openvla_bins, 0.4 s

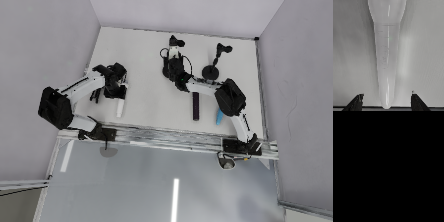R 32 -337 958, -5 -91 40, -100 5 0, 24. L -266 -77 988, -2 33 94, 100 9 -2, 60. Camera 986, 1 -35 -94

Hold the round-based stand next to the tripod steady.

128 125 119 125 130 126 0 143 113 132 155 147 138 161
